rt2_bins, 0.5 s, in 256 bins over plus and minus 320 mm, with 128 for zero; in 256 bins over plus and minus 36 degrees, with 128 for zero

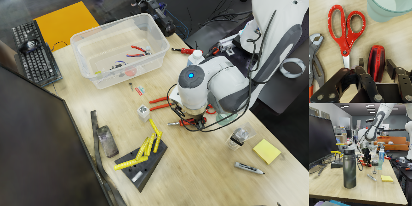R 483 81 22, -21 12 -97, 51 86 -1, 46. Camera 824 214 786, -30 -36 -88, -75 66 -2

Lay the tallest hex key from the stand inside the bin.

0 137 122 156 140 118 131 139
